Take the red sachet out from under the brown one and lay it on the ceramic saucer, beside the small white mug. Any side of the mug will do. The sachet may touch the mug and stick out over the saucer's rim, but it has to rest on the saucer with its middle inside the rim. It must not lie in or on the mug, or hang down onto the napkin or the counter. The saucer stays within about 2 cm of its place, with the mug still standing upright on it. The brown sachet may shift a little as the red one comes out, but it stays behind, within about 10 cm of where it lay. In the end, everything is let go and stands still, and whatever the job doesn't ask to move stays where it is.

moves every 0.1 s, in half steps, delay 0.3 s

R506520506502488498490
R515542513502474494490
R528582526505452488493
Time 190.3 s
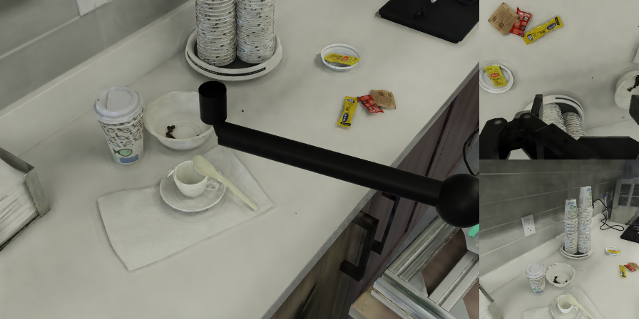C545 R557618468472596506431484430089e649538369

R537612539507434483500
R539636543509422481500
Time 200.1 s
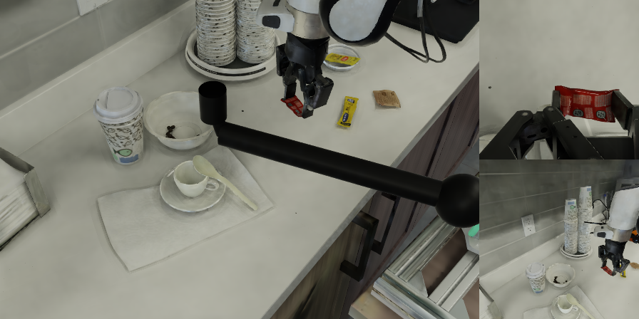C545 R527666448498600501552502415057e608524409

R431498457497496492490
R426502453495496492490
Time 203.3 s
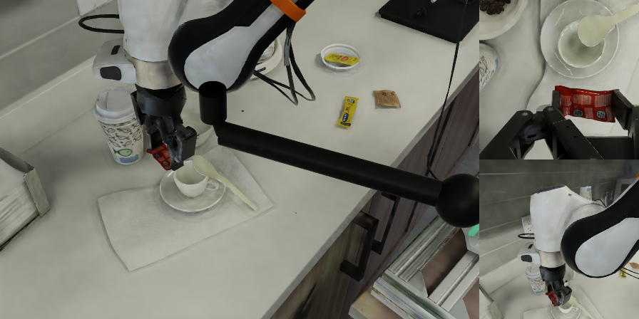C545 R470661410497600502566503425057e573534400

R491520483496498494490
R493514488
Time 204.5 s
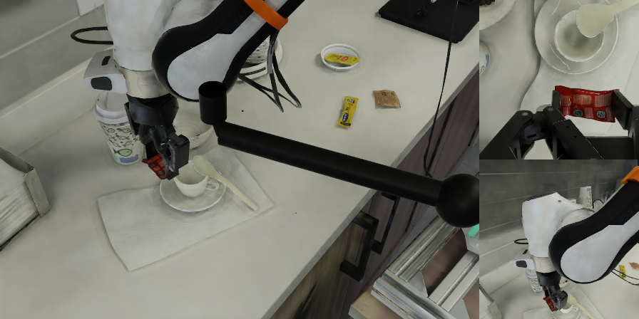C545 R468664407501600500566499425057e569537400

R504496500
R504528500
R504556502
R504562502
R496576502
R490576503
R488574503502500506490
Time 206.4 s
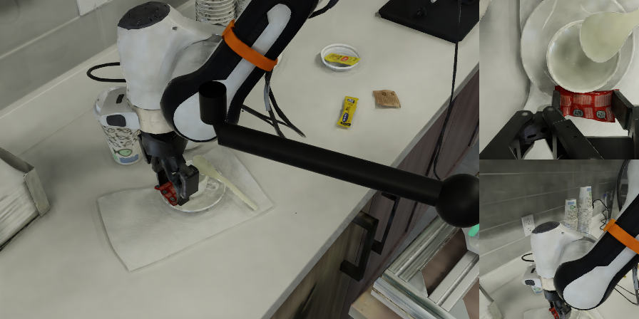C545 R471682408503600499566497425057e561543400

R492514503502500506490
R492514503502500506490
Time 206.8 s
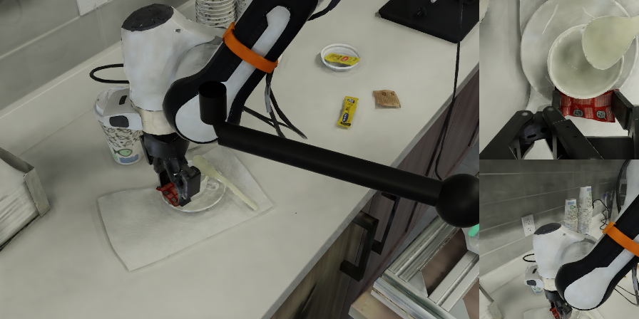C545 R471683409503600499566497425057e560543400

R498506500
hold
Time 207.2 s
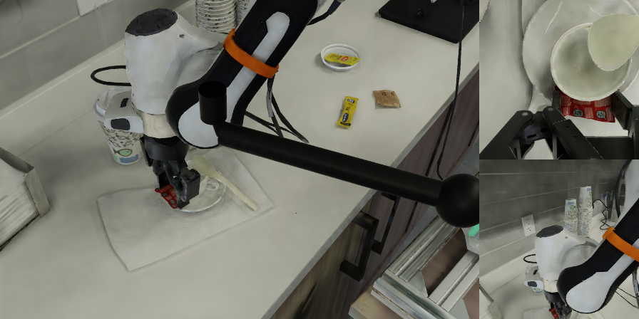C545 R471685409501600500566499425057e560544400

R500498498500500500532
R500496498500500500532
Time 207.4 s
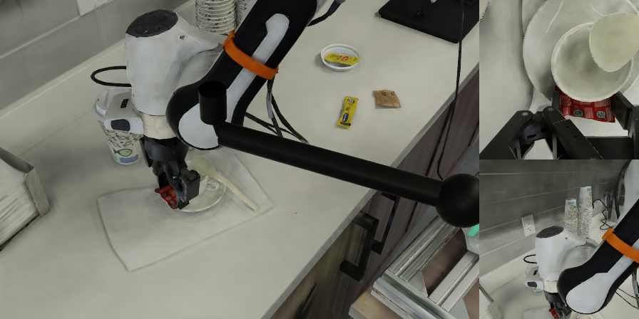C545 R470686409500600500566499425057e559544400

R500496500500500500532
R500494500500500500525
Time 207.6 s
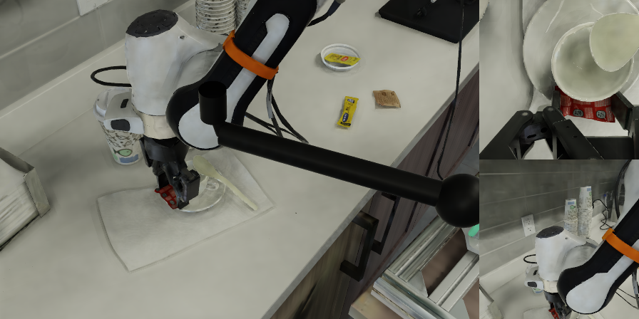C545 R470686409500600500566500425057e559544400

R498482500500500500516
R498470498500500500507
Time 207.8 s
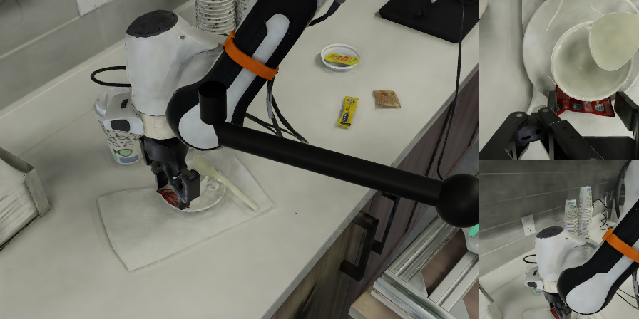C545 R470686409500600500566500425064e559544400

R494430494
R491392491
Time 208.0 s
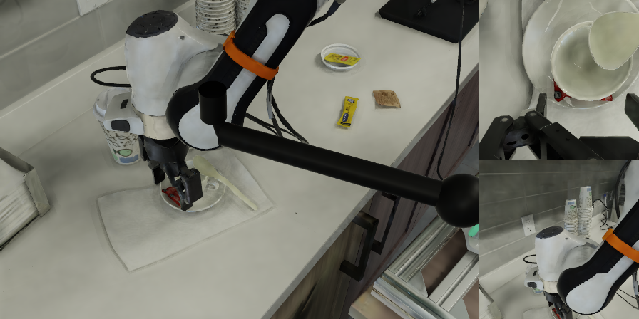C545 R470686409500600500566500425081e559544400

R495364490
R498350494
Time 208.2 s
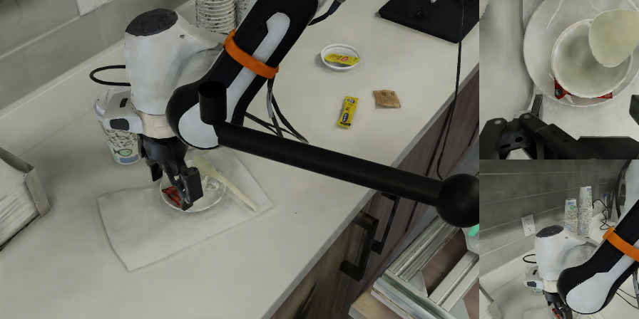C545 R470684409499600500566500425089e560543400

R504388502504502494500
R511434507504502494500
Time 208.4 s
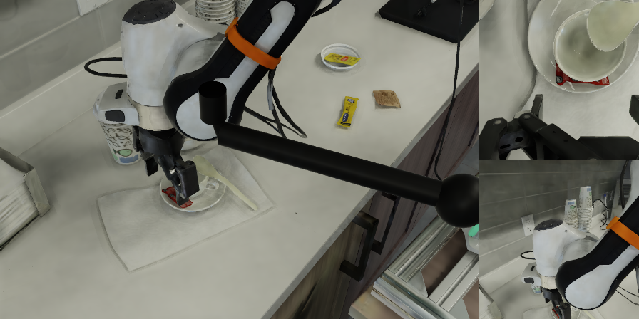C545 R468678407498600499567500425089e563541400

R515474511503504492500
R515498511503504492500
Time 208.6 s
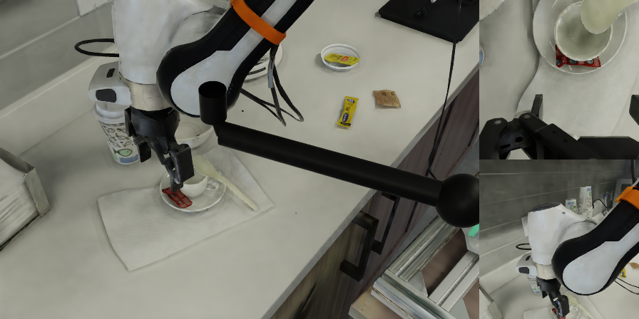C545 R467670406498600498567500426089e567538400

R513502511505504492500
R511502511505504492500
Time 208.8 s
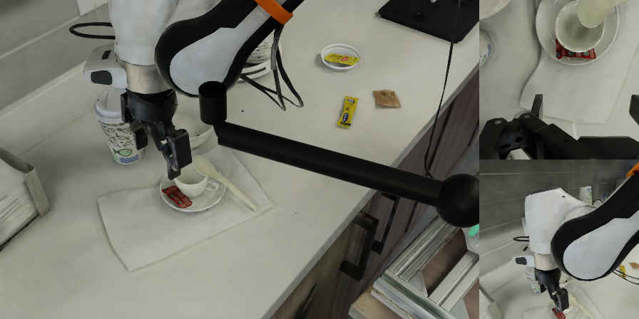C545 R466662406497600498567501426089e571536400

R507500508504502494500
R500498504
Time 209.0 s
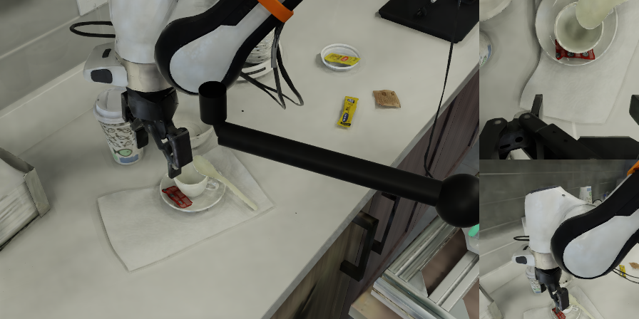C545 R467661406497600498567500426089e571535400

R496496502
R494498502
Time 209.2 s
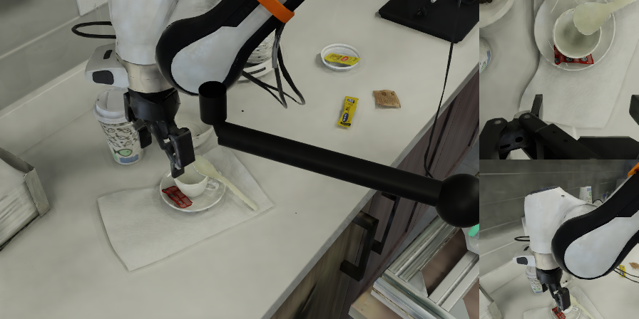C545 R468662407500600499566500425089e571535400

R494500500
hold
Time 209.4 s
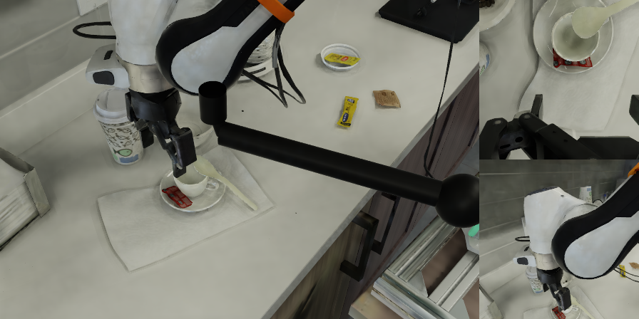C545 R469662407501600500566499425089e571535400

hold
hold
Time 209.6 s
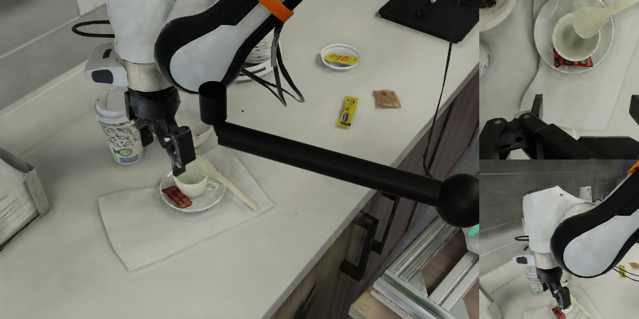C545 R468661407501600500566499425089e571535400

hold
hold
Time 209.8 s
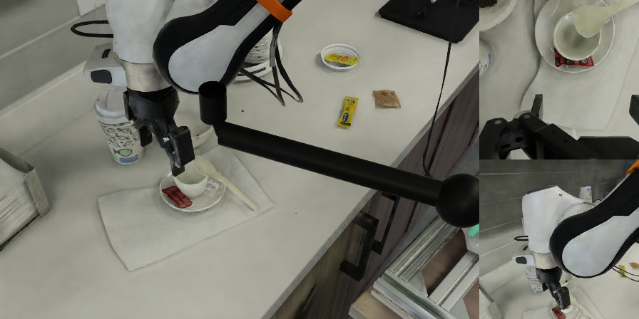C545 R468661407501600500566499425089e571536400

hold
hold
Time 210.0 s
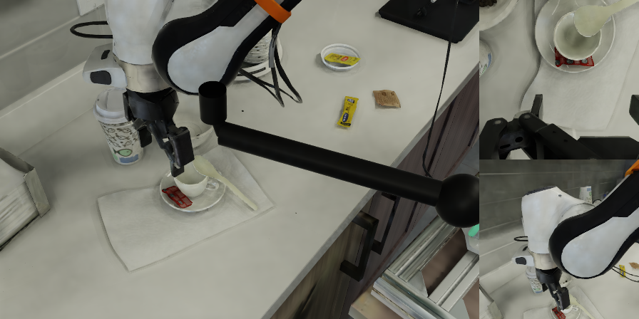C545 R468662407501600500566499425089e570536400

hold
hold
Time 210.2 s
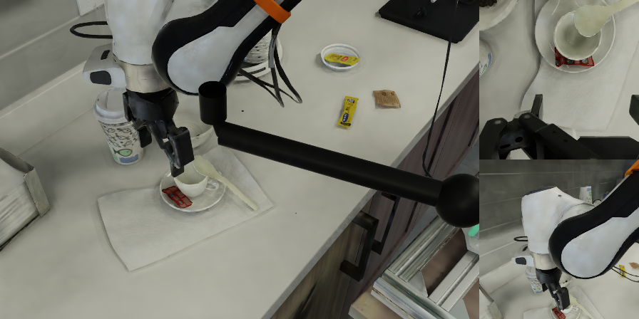C545 R468662407501600500566499425089e570536400

hold
hold
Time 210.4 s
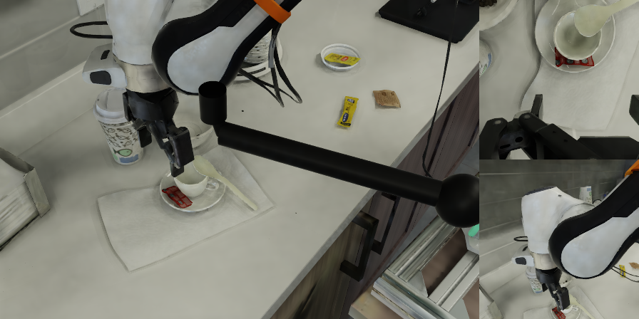C545 R468662407501600500566499425089e570536400

hold
hold
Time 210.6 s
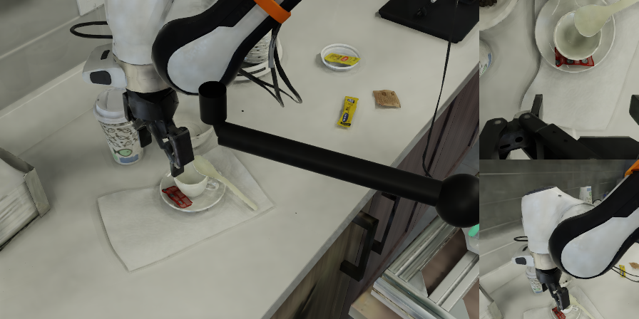C545 R468662407501600500566499425089e570536400

hold
hold
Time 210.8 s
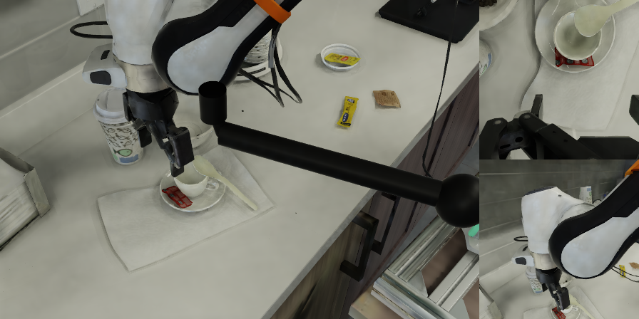C545 R468662407501600500566499425089e570536400

hold
hold
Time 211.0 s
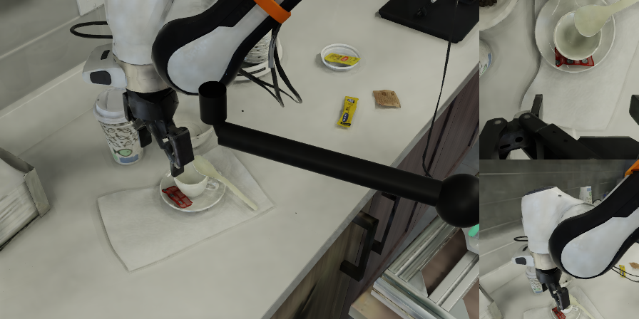C545 R468662407501600500566499425089e570536400

done
